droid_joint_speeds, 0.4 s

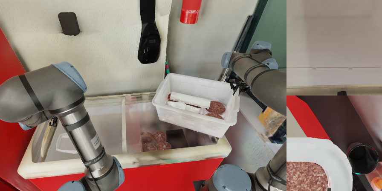R joints -108 -98 -98 -74 91 13, 473 -591 205, 0 2 -100, -53 -85 -1, 19. L joints -56 -114 -116 -31 104 125, 509 560 16, 0 29 -96, -100 0 0, 0. Camera -204 62 856, 74 -8 -67, -11 -99 0

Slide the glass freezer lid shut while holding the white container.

[0.06, 0.04, -0.03, 0.02, -0.06, 0.07, 1.00, 0.04, -0.02, 0.03, 0.00, -0.01, 0.04, 1.00]
